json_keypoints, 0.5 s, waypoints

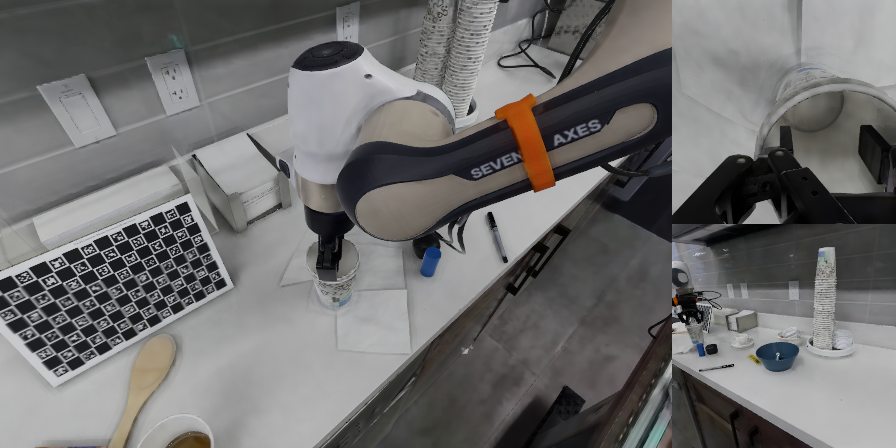R 546 385 99, -1 -1 -100, -71 70 0, 49. Camera 273 600 581, 52 -43 -74, -63 -78 1
{"arm": {"points": [546.7, 386.5, 219.2, 570.4, 361.0, 99.3, 521.6, 409.1, 99.0]}}

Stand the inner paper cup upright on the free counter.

{"arm": {"points": [542.9, 383.2, 301.7, 567.8, 358.9, 181.9, 519.0, 407.2, 181.6]}}
